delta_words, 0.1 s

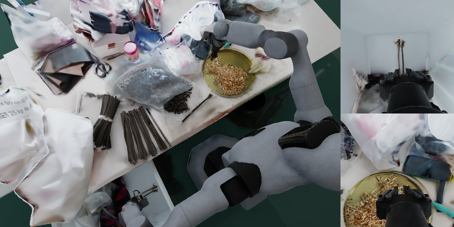R 267 1168 644, 1 100 1, 17 -1 98, 17. L -207 1381 -256, -1 100 0, 47 1 -88, 21. Camera 1218, 0 97 23, 100 0 0

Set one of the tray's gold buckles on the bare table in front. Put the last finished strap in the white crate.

R right 0 L right 9 up 70 away 1 tipright 1 open 1
